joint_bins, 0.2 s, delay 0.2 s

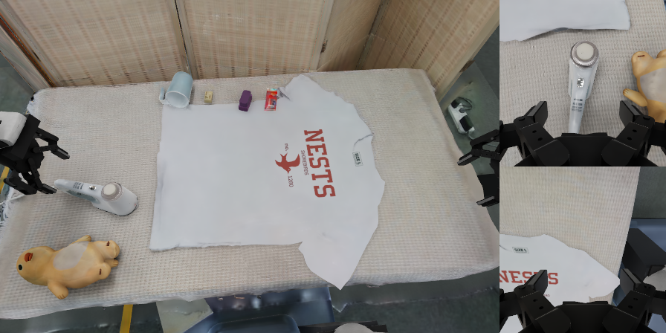R joints -7 -19 -37 -139 1 113 3, 310 -501 255, 0 28 -96, -100 -3 0, 85. L joints 12 6 14 -126 -19 119 91, 460 414 179, -7 -33 -94, -99 15 2, 84. Camera 94 -10 844, 45 -5 -89, -10 -99 0

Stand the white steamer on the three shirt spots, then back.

128 128 128 128 128 128 128 255 128 129 128 129 125 127 130 255
